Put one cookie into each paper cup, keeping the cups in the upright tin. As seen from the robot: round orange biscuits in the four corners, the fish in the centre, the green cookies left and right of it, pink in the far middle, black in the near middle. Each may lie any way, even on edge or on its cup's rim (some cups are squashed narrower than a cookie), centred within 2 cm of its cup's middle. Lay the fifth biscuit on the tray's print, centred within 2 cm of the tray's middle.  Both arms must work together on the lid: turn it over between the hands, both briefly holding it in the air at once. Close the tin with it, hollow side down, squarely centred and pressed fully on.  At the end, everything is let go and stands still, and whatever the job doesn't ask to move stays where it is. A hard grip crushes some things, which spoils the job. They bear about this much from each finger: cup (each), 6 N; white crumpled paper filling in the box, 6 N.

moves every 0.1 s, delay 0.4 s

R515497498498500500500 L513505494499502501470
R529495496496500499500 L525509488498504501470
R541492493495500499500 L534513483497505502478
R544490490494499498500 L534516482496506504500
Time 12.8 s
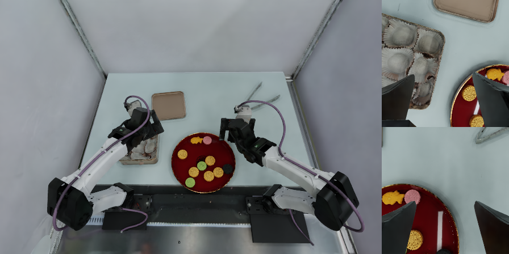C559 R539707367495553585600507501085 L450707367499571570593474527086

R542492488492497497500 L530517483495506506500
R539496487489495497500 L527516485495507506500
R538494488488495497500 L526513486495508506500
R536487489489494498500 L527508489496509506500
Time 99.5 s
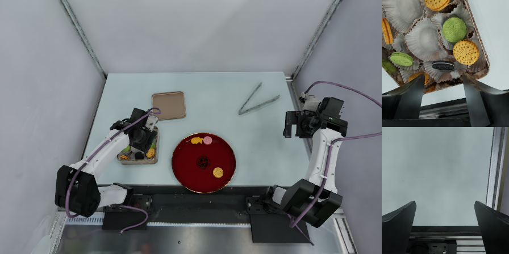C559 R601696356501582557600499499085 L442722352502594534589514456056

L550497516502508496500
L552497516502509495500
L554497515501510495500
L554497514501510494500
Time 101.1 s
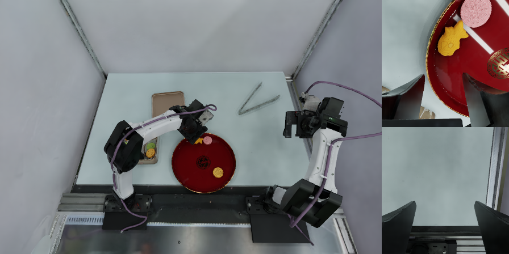C559 R601696356501582557600499499085 L498729367524594524563503423056

L522504498499505500500
L521504497499505500500
L519503496499505500500
L517500496499504499500
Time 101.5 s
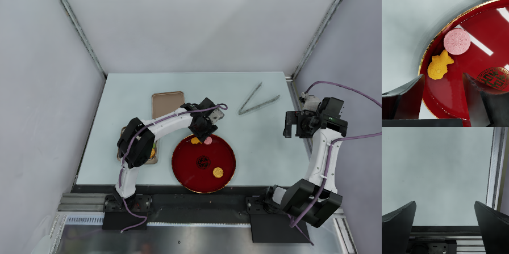C559 R601696356501582557600499499085 L507730369528594521558501419056

L515499497499504499500
L515499497499504499500
L516499497499504499500
L515500495499504500500
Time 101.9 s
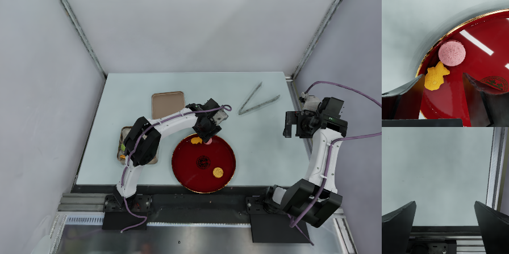C559 R601696356501582557600499499085 L511733369528594520556501417056

L512498494500503500500
L509497494
L507496494
L506496495
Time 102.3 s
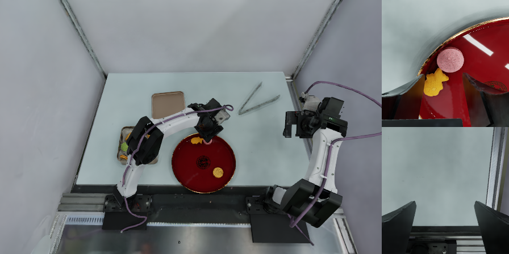C559 R601696356501582557600499499085 L514734370529594519555500416056

L506496495
L506496495
L506496496
L504496497
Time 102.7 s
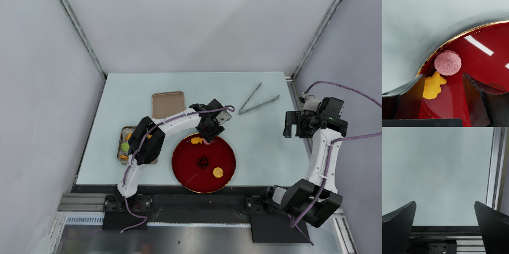C559 R601696356501582557600499499085 L514734370529594519554500416056

L502498499
hold
L498501500
hold
hold
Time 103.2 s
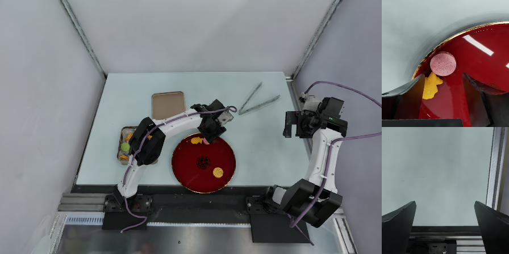C559 R601696356501582557600499499085 L516733368530594519553500415056

hold
L501506502500498500500
L502510503499496500500
L502514503499494500500
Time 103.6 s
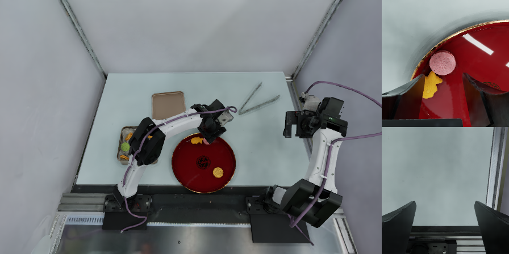C559 R601696356501582557600499499085 L516733368529594518553500415056

L502514503500494499500
L503511504501494498500
L503507504502495498500
L500509503501495499500
L498513501501496500500
L497516500500497501500
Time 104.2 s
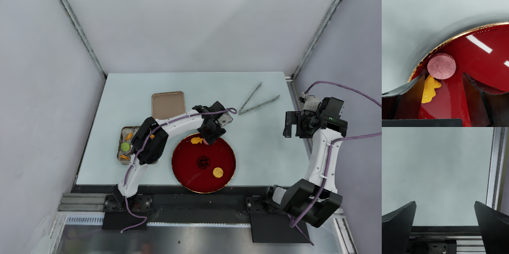C559 R601696356501582557600499499085 L517737368529594518555499416056

L497516500
L498513501
L498509501
L498506500
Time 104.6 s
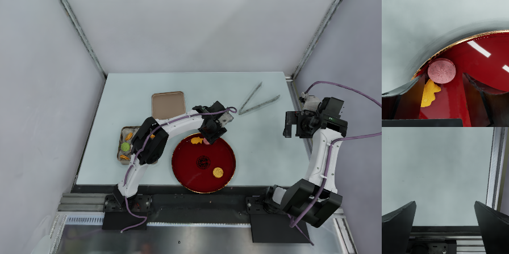C559 R601696356501582557600499499085 L517738369529594518556499417056

L498506500
L497506500
L498505500
L499502501
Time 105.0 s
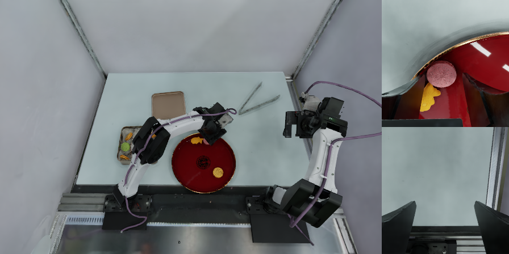C559 R601696356501582557600499499085 L517740369529594518556499417056

hold
hold
hold
hold
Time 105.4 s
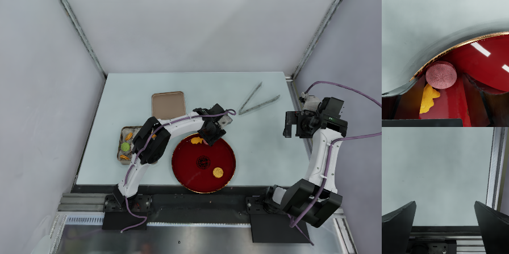C559 R601696356501582557600499499085 L517741368528594518557498418056

L500499501501500500477
L500499501501500500477
L500499500500500500483
L500499499500500500490
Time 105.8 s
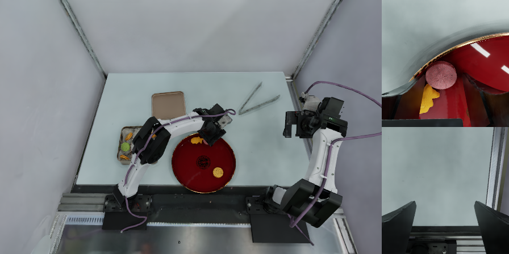C559 R601696356501582557600499499085 L517741369528594518558499418055

L500499499500500500490
L500499499500500500490
L497477500500499500490
L495456501500498499490
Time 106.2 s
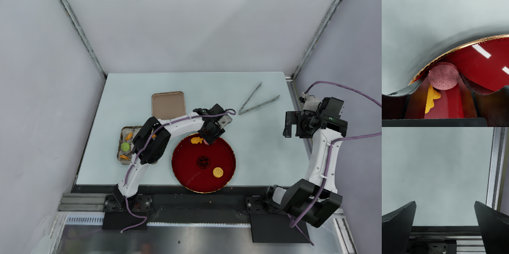C559 R601696356501582557600499499085 L516741369528594519558499419042

L479443503500496500490
L466432505501494498490
L454440505501492498490
L445456507501491498490
L443477504499492500490
L445491501498494502490
L450492501498495501490
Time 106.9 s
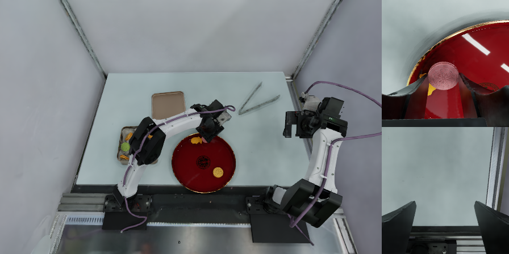C559 R601696356501582557600499499085 L510726370528593522562500421042

L453488503500496500490
L453483505502495498490
L453482506502495497490
L455484505502496497490
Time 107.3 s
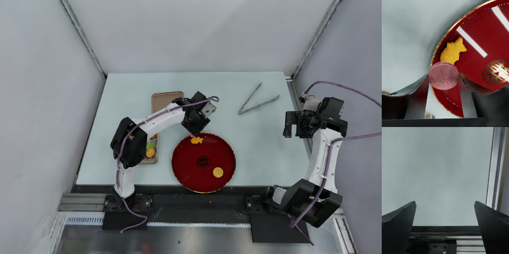C559 R601696356501582557600499499085 L493725371523595522569500428042

L456486506502496497490
L456487504501496497490
L458488504501497497490
L457487504501497497490
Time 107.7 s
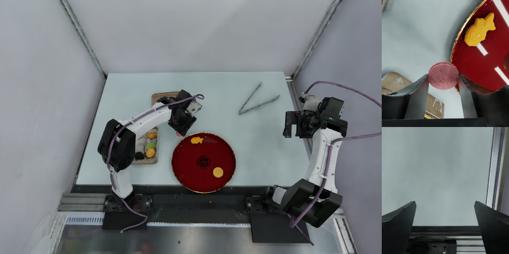C559 R601696356501582557600499499085 L479723373521595524575501434042

L457487503501497497490
L458488501501497497490
L457489499500498497490
L457489498500498497490
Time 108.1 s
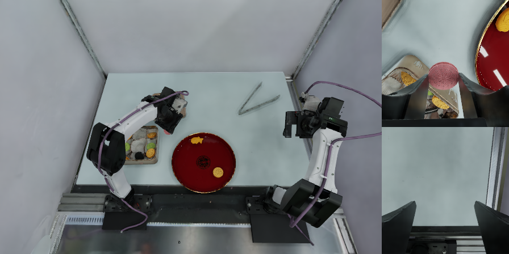C559 R601696356501582557600499499085 L463721375518594527581502441042

L457490498499499497490
L457493497499499497490
L457496497499500497490
L459498496499500497490
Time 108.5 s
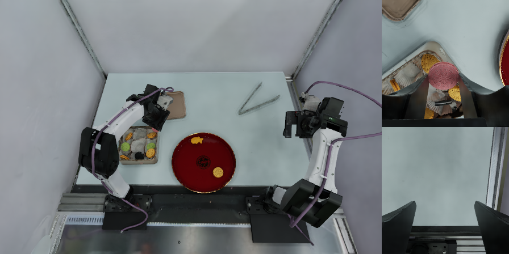C559 R601696356501582557600499499085 L451719377517594530584502446042

L470510496499501497490
L481518496499502497490
L491523496500503497490
L495521501501503496490
